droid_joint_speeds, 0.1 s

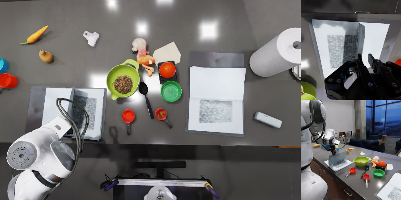R joints 9 3 36 -128 10 152 40, 422 452 179, 15 33 -93, 3 94 34, 24. Camera 448 -16 867, 13 6 -99, -4 -100 -6

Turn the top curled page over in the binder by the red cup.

[0.56, 0.41, -0.24, 0.71, -0.93, -0.64, 0.88, 0.77]
